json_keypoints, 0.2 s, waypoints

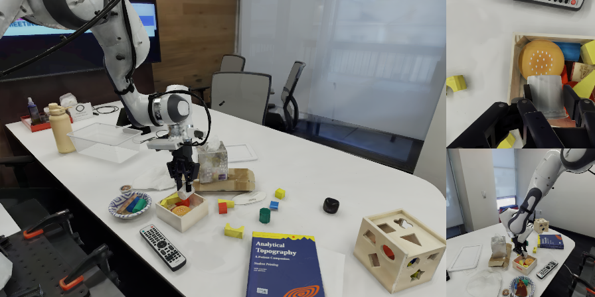R 562 17 113, -25 -25 -94, -9 97 -24, 39. Camera 35 -599 642, 69 58 -43, 64 -77 -1
{"arm": {"points": [591.7, 46.9, 225.8, 564.9, -12.0, 120.5, 559.6, 45.2, 106.4]}}

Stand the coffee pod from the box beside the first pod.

{"arm": {"points": [593.2, 46.6, 243.3, 564.8, 6.7, 133.3, 563.0, 26.4, 128.5]}}
